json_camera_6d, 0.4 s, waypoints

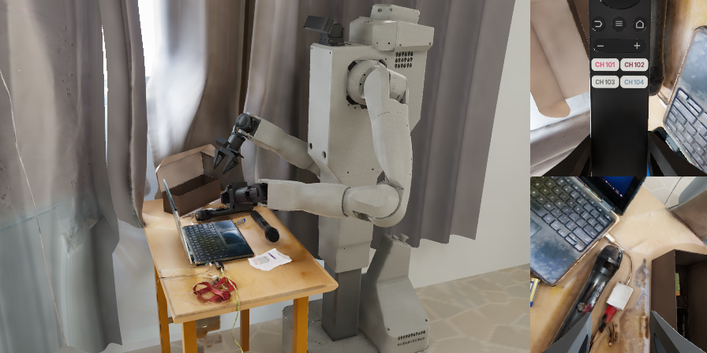R -179 -29 2053, -49 87 -11, -82 -41 41, 44. L -142 82 1936, -64 13 76, 10 99 -9, 40. Camera 874, 0 -94 -34
{"right": {"position": [-0.179, -0.029, 2.053], "rotation": [-0.308, -0.288, -0.907, -0.818, -0.407, 0.407], "gripper": 0.044}, "left": {"position": [-0.142, 0.082, 1.936], "rotation": [0.764, -0.022, 0.645, 0.100, 0.991, -0.085], "gripper": 0.040}}

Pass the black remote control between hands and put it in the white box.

{"right": {"position": [-0.179, -0.029, 2.053], "rotation": [-0.308, -0.288, -0.907, -0.818, -0.407, 0.407], "gripper": 0.045}, "left": {"position": [-0.178, 0.050, 1.978], "rotation": [0.731, 0.064, 0.679, -0.093, 0.996, 0.005], "gripper": 0.000}}
